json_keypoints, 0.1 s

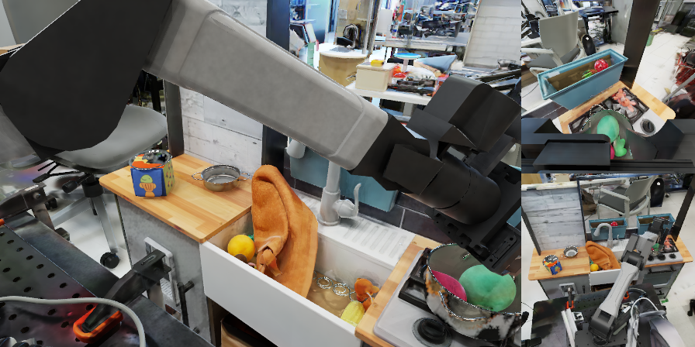R 567 -412 305, 69 -50 -52, -59 -81 -1, 69. Camera 117 -406 599, 68 56 -47, 64 -77 0
{"arm": {"points": [483.4, -351.2, 367.1, 592.8, -375.8, 305.4, 540.3, -447.5, 305.0]}}

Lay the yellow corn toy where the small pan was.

{"arm": {"points": [477.0, -329.4, 414.0, 584.3, -353.7, 351.3, 541.1, -421.7, 355.7]}}
